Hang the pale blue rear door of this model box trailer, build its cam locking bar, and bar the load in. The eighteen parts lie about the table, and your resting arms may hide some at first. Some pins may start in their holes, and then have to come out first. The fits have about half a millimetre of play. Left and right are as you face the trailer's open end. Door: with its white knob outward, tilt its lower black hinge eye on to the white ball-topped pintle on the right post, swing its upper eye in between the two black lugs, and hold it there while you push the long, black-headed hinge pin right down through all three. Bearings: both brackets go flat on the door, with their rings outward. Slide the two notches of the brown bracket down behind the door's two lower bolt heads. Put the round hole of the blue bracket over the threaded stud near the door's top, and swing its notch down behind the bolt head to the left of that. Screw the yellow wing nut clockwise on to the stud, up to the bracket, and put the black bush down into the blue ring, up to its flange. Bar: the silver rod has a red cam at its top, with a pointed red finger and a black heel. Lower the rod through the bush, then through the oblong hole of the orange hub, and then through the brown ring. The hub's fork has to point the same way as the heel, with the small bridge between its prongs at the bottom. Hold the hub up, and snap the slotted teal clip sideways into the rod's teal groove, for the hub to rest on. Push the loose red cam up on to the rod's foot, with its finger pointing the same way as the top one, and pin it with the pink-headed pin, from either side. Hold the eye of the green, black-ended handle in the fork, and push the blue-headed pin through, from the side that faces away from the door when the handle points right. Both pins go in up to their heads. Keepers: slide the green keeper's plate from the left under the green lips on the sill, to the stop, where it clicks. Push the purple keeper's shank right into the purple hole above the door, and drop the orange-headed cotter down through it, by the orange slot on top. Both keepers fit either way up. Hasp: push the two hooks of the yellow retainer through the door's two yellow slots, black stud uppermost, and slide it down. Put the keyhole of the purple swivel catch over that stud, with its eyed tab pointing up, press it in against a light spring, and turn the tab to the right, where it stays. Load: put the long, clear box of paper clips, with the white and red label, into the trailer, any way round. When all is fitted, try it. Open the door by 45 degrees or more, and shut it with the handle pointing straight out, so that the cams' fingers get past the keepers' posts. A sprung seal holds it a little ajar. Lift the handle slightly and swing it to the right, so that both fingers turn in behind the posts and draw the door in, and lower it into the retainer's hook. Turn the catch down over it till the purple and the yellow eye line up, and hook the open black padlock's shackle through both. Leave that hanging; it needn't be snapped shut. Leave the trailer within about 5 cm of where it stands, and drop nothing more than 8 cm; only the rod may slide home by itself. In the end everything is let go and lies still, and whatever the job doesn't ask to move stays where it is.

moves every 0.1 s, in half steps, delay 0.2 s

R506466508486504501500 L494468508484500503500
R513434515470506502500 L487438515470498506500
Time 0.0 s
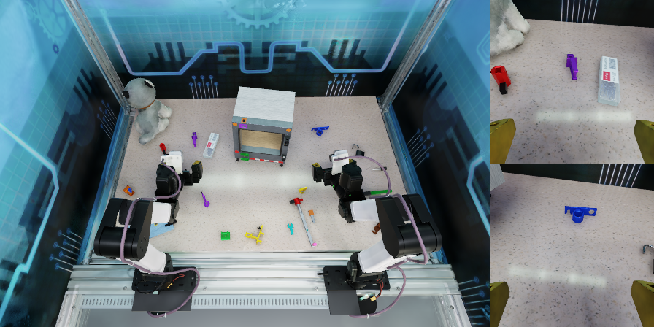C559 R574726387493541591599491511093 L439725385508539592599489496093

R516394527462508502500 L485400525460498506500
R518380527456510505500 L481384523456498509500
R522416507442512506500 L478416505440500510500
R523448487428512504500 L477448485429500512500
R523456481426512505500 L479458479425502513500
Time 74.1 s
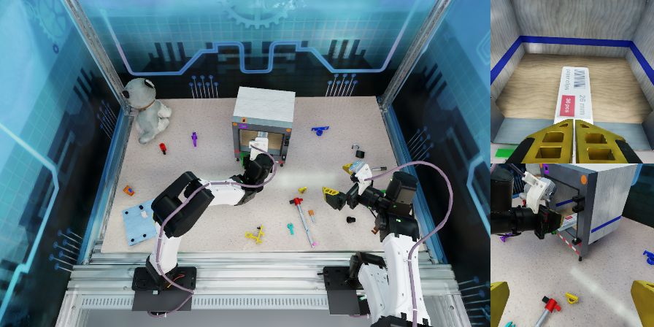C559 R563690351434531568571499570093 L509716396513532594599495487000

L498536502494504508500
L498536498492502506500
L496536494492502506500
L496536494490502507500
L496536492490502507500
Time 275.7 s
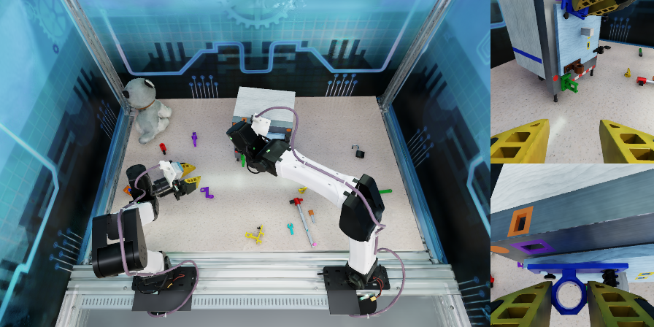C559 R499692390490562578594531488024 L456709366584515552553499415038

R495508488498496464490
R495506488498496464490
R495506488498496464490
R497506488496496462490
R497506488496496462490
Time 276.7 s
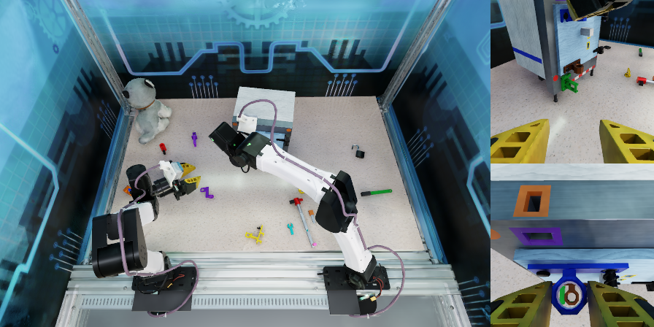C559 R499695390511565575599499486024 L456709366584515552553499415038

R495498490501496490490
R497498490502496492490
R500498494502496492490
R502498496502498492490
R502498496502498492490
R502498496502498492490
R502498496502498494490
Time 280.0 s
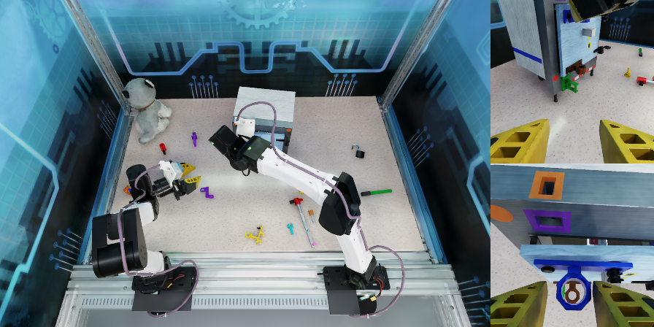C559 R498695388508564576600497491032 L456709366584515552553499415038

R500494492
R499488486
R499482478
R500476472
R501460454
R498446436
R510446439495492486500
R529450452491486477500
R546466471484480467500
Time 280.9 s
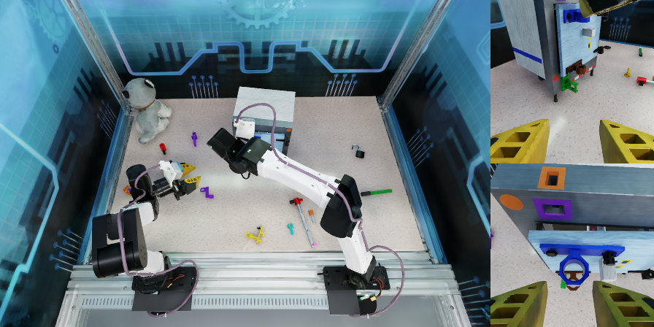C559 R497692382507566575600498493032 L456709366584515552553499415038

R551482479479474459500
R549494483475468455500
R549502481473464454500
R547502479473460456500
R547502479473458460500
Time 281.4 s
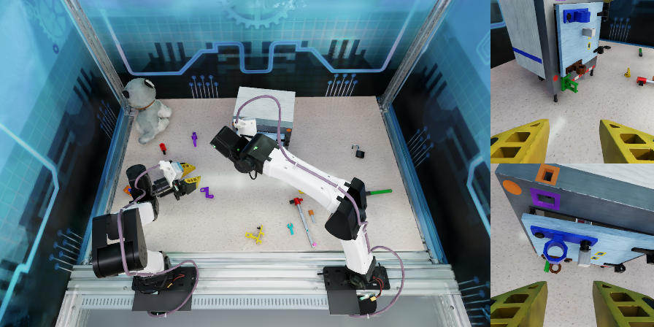C559 R504688378510571569598480507032 L456709366584515552553499415038

R547508479474454462500
R549520477472452462500
R547536475472450462500
R543542477472446466500
R539546478472444472500
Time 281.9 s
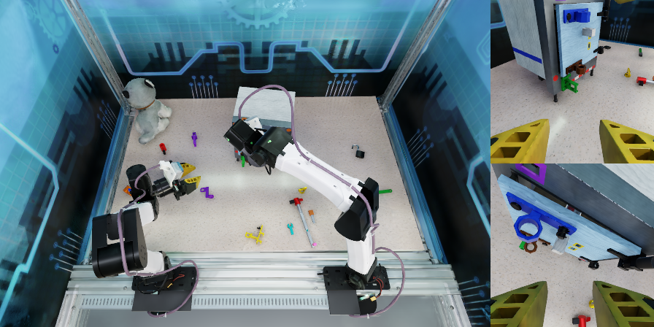C559 R512688376509577563589466529032 L456709366584515552553499415038

R531542484475444480500
R527540488477442483500
R521542489477442485500
R521544487477440487500
R519544487477440489500
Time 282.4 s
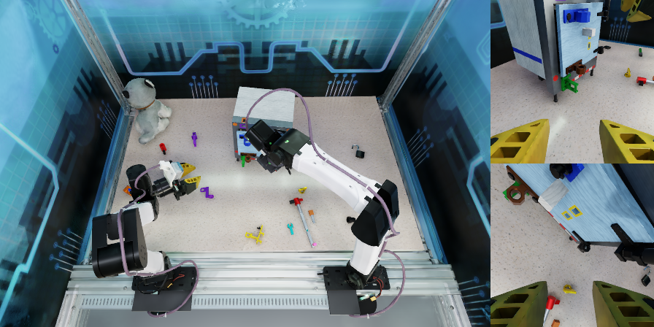C559 R523697373505586550569461561032 L456709366584515552553499415038

R521544485477440489500
R521542487477440489500
R521542485477438489500
R523544483477438489500
R525546480475438489500
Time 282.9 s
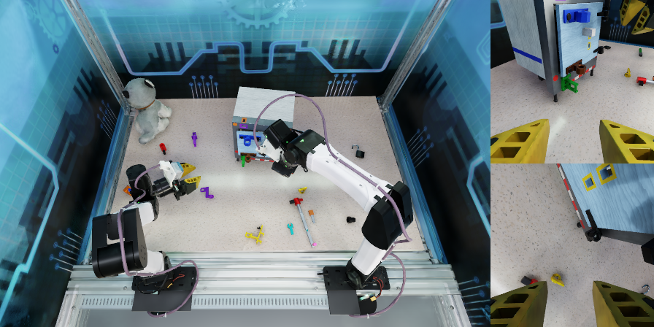C559 R531704372500592539548465581032 L456709366584515552553499415038

R523544481475438489500
R525544478475438489500
R527548476473438490500
R530554472471440488500
R532556470469440488500
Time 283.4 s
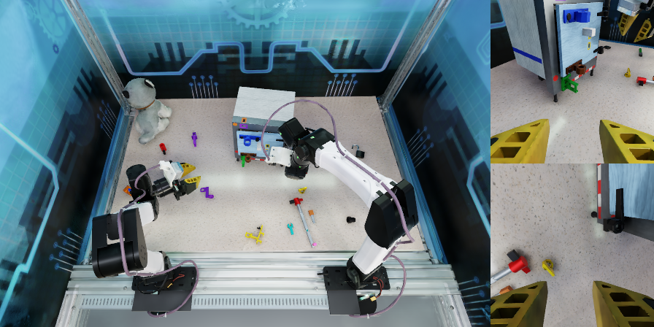C559 R538711371497596528519473595032 L456709366584515552553499415038

R534562466465440486500
R536568464463438484500
R534574462461442484500
R531578458461448484500
R525572456463454486500
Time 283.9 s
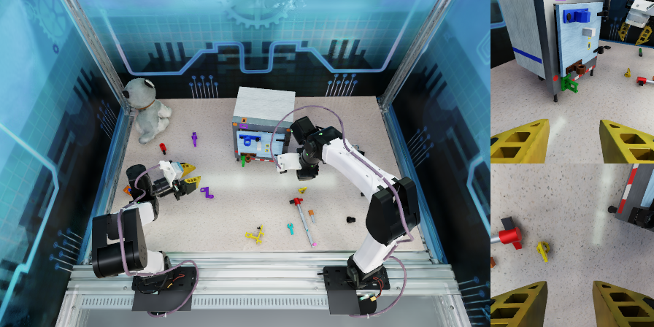C559 R545716371496598519488480597032 L456709366584515552553499415038

R516556459467466490500
R508552463472476494500
R504550466474484496500
R504554466474490496500
R502556470476492495500
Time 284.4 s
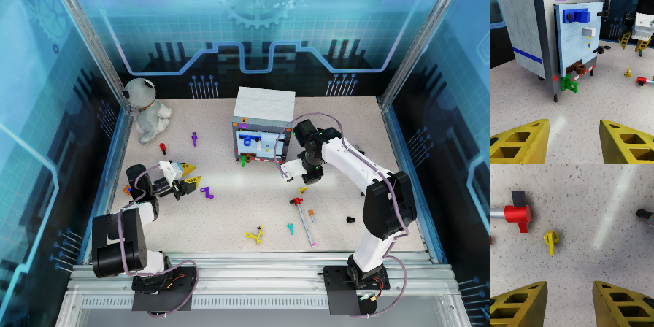C559 R549722370499599512469488594032 L456709366584515552553499415038

R500554472478492497500
R499552476480492499500
R499550478482492499500
R499544478482494499500
R497540478482494499500
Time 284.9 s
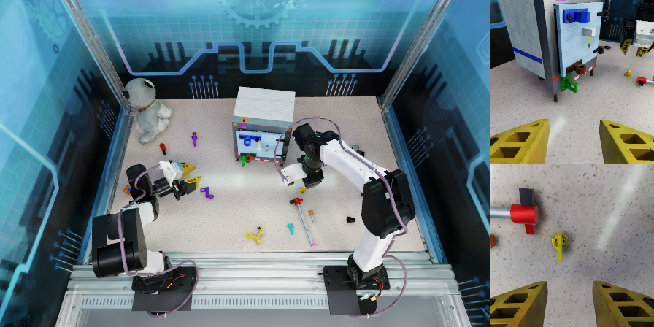C559 R550726368501600509467492594032 L456709366584515552553499415038

R497534478482494499500
R499534478480494499500
R499534476480494499500
R499534476480496499500
R499526478482496499500
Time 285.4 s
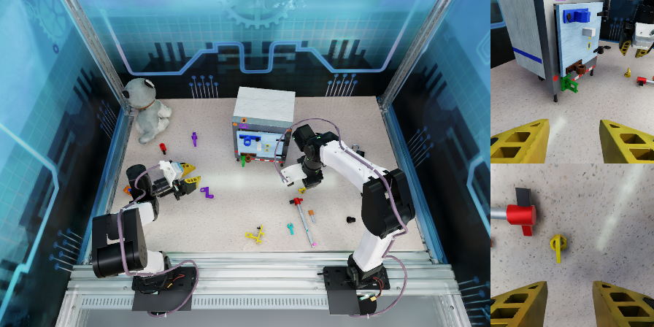C559 R550727368500600509466492594032 L456709366584515552553499415038

R501514480488498499500
R503504484492498498500
R503500488494500498500
R503500490
R502500494
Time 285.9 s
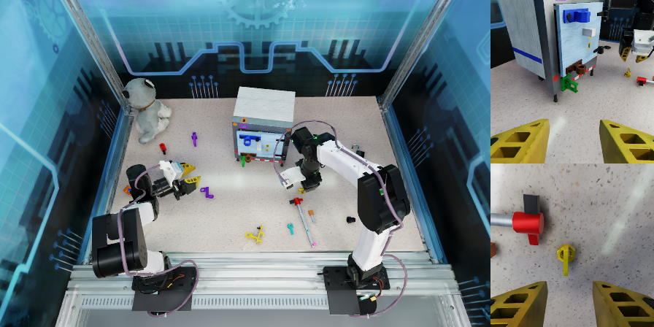C559 R549731366500600502465498594032 L456709366584515552553499415038

hold
hold
hold
hold
R496516502
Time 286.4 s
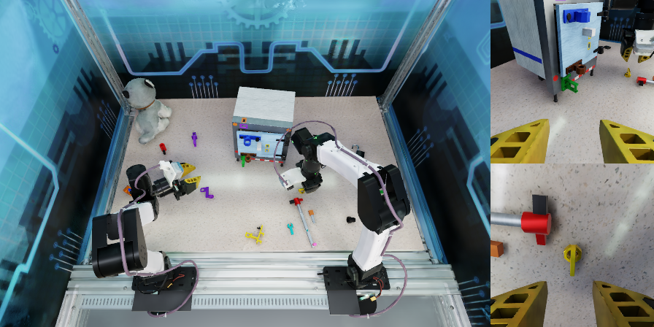C559 R550731365501600500465500594032 L456709366584515552553499415038

R494530502502504500500
R494538502
R493538508504506502500
R489530515508506502500
R487518519508506504500
R489516517508504504500
R491516517508504504500
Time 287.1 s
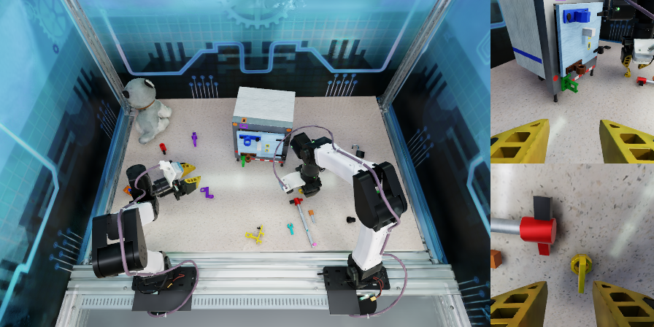C559 R551737364502600497466503594032 L456709366584515552553499415038

R491520515508502504500
R493522512506502502500
R491522513506502502500
R493514512506504502500
R493508512508502504500
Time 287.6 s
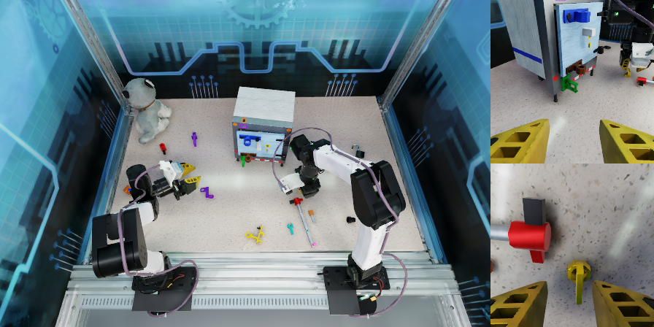C559 R550741364502600497466503594032 L456709366584515552553499415038

R493504512508502504500
R493504512508502502500
R493500512508502502500
R493500512508502502500
R495500510506502502500
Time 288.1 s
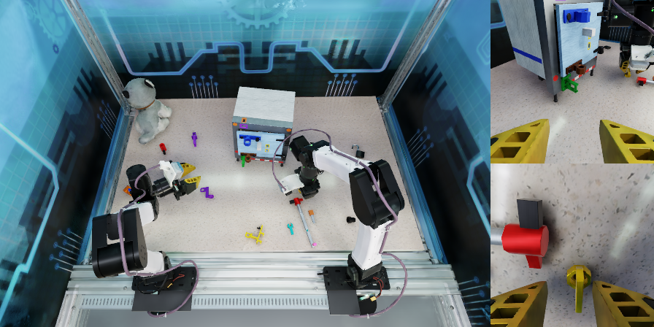C559 R550742364502600498467503594032 L456709366584515552553499415038

R494500506
R496498504
hold
hold
hold
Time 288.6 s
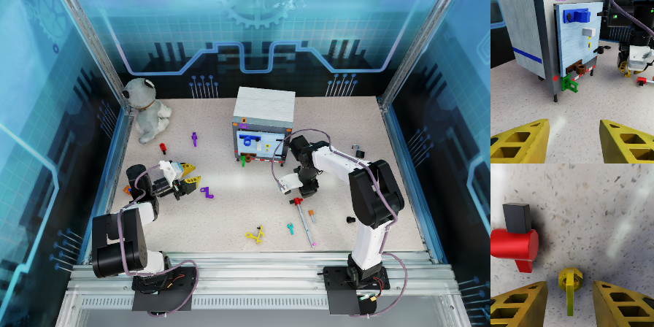C559 R549742365501600500468500595032 L456709366584515552553499415038

hold
R502498500500500500468
R502498500500500500468
R502498500500500500488
hold
hold
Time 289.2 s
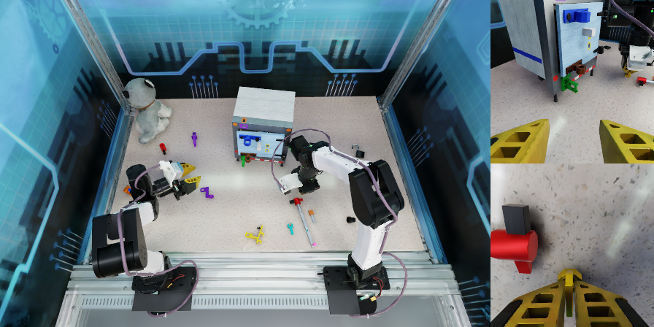C559 R549742366501600500468500595004 L456709366584515552553499415039

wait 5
R498470500502500500497
R496442500506500500497
R482426501520502499497
R464414508536504500497
R451420513548504501497
R451436513552508501497
R457452519554512501497
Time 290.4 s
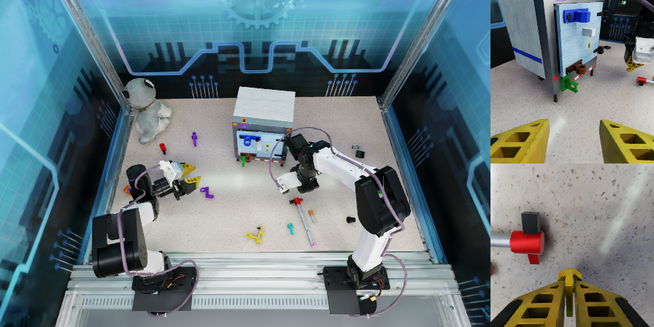C559 R546733364500600509467491594004 L456709366584515552553499415039

R456454527556514501497
R452446535562514504497
R450438537564514506497
R450434537567514508497
R450430539567514508497
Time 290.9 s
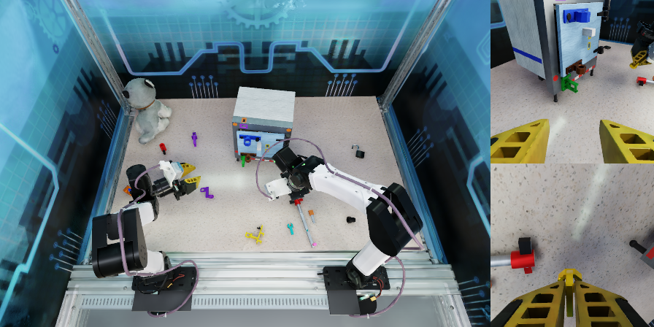C559 R536726362503592539466465587004 L456709366584515552553499415039

R448428539567516510497
R448426539569516510497
R450422537569516512497
R450418535569516512497
R450416533569516514497
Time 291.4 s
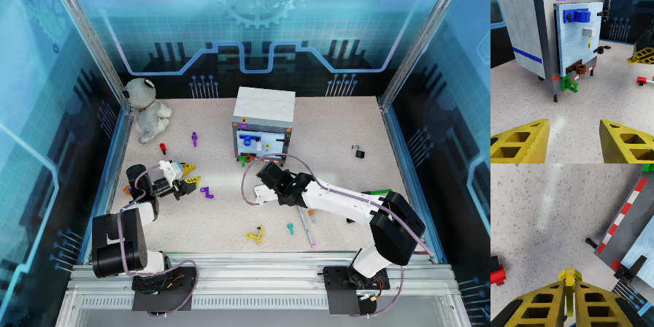C559 R527720364504577563466441573004 L456709366584515552553499415039

R450416531571516514497
R452420529569516514496
R452426527567516512496
R449428525567516510496
R451430521567516508496
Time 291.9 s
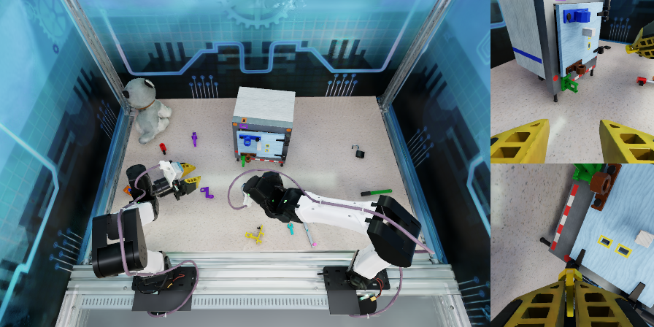C559 R518709365503551586469419549004 L456709366584515552553499415039

R451428519567514508496
R453422519567516512496
R466424532559516514497
R478428539549516515497
R490432541539514518497
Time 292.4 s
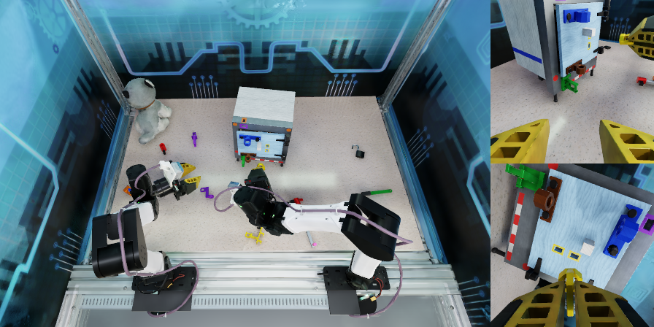C559 R508703368504520598468408520004 L456709366584515552553499415039

R498444538529512516497
R506452538521510517497
R506460536515508515497
R500464532511506515497
R494470530509502515497
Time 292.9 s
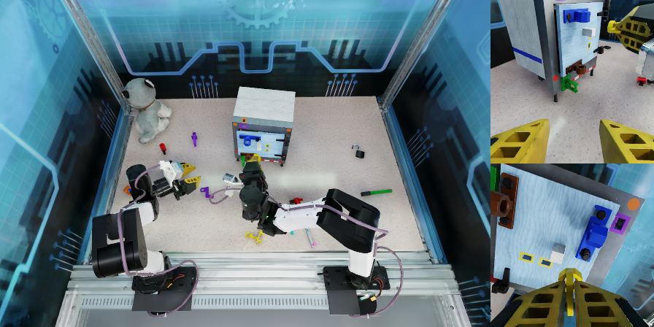C559 R506697374508503600469405506004 L456709366584515552553499415039

R490474529509500515497
R490480531509500513497
R488480527509500513497
R483478521509498513497
R483476515509498513497
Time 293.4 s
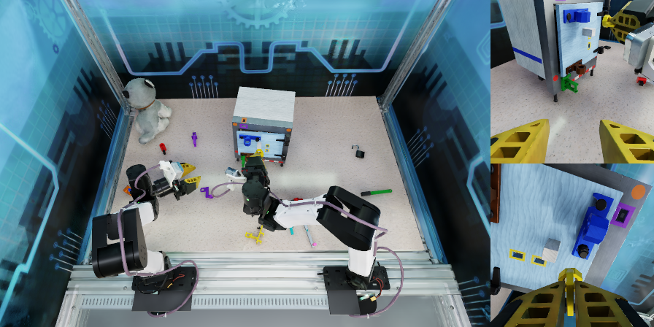C559 R508696377511503599470405506004 L456709366584515552553499415039

R483476513509498513497
R485476513509498513497
R485476513509498513497
R489480511507498512497
R494486506505498510497
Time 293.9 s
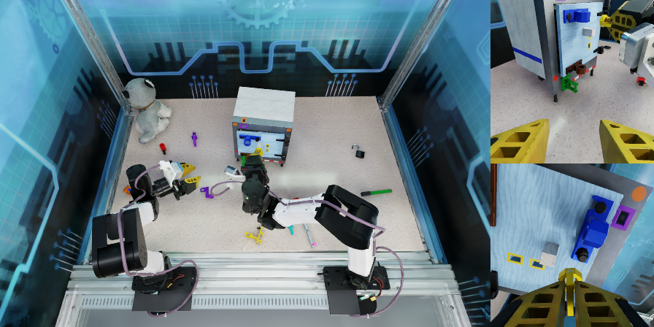C559 R507696378511502599471405505004 L456709366584515552553499415039

R496492504502500506497
R498496502
hold
hold
hold
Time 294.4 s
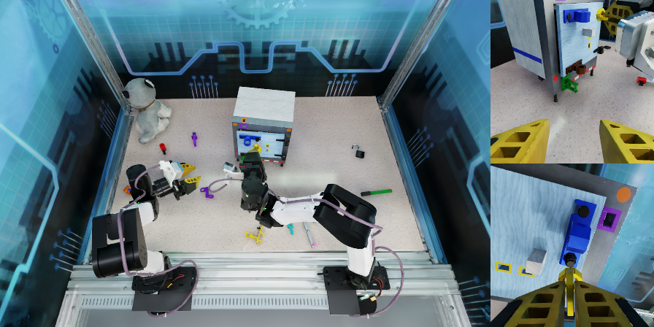C559 R506693379510500599475403502004 L456709366584515552553499415039

hold
R502502508
R503502514
R503502518
R501502518
R497504516
R497504516500496498497
R497506512
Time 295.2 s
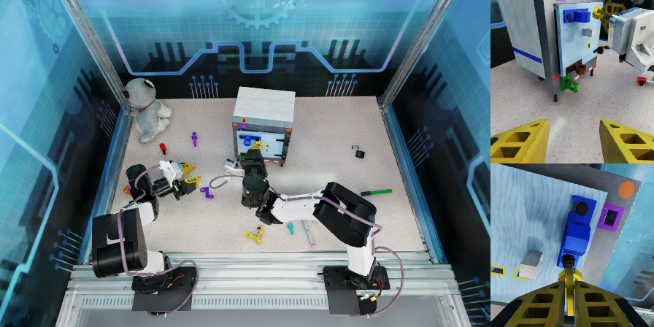C559 R507693382511499599476403502004 L456709366584515552553499415039

R496506508
R496504502
R496504500
R496502500
R496502500
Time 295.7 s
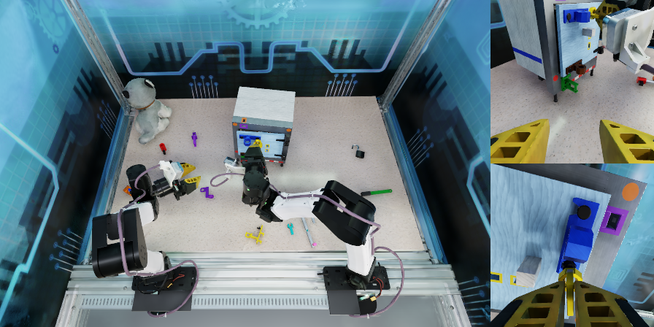C559 R507693384510499599476403502004 L456709366584515552553499415039

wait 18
R500502504500502500497
R500502506500504500497
R501502510500506500497
R505502510500508500497
R506500508500506500497
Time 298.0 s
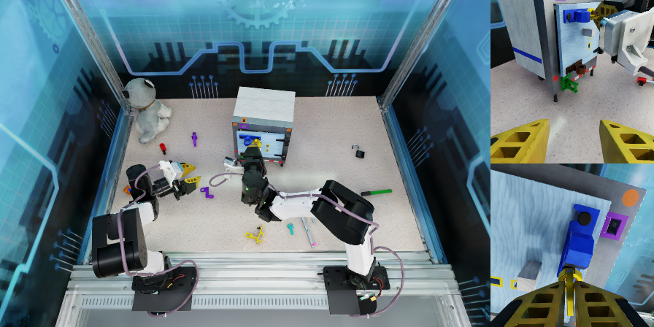C559 R505694385510499600475403502004 L456709366584515552553499415039

R506500506
R506500506
R506500506
R506500506
R506500504
R506500504
R506500504
R506500504
R506500504
R506500504
R506500504
R506500504
R504502502
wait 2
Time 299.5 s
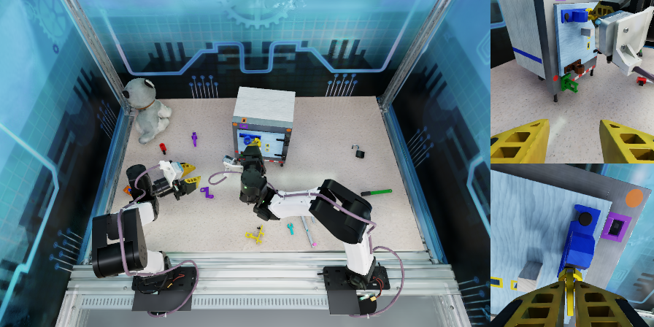C559 R506694386512499599475403502004 L456709366584515552553499415039

hold
R496500496
R498500496
R502500498497502490496
R506498502497502478497
R508498502498502494496
